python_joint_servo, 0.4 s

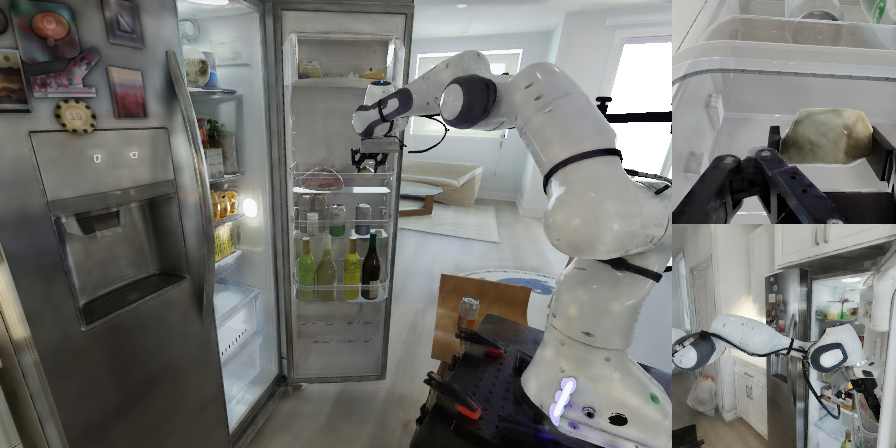R joints -30 44 -3 -62 -9 132 18, 721 -481 1150, 29 -33 -90, 73 68 -1, 62. Camera 73 629 1342, 55 -78 -30, -81 -58 2
arm.servo_j([-0.525, 0.767, -0.054, -1.087, -0.151, 2.305, 0.314])
arm.gripper.move(0.062)

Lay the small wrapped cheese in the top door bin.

arm.servo_j([-0.543, 0.833, -0.041, -1.044, -0.142, 2.328, 0.317])
arm.gripper.move(0.023)
